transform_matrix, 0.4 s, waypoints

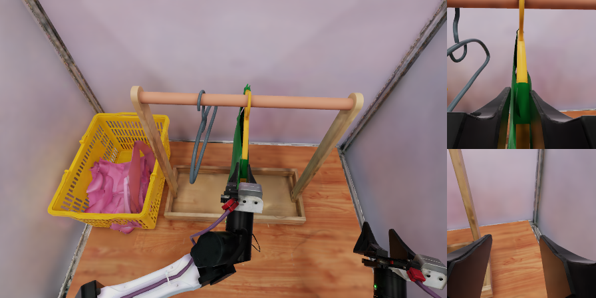R 225 -374 381, 95 -22 20, -23 -97 0, 55. L 332 -37 475, 94 -7 33, -7 -100 -1, 23. Camera 50 -1 949, 58 2 -82, 4 -100 0
right matrix: -0.198 -0.229 0.953 0.225 0.047 -0.973 -0.224 -0.374 0.979 0.001 0.204 0.381; gripper: 0.055
left matrix: -0.328 -0.066 0.942 0.332 0.013 -0.998 -0.066 -0.037 0.945 -0.010 0.328 0.475; gripper: 0.023

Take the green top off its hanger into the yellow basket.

right matrix: -0.199 -0.231 0.952 0.225 0.049 -0.973 -0.226 -0.374 0.979 0.002 0.205 0.381; gripper: 0.056
left matrix: -0.313 -0.285 0.906 0.339 0.082 -0.958 -0.274 -0.009 0.946 -0.011 0.324 0.477; gripper: 0.000
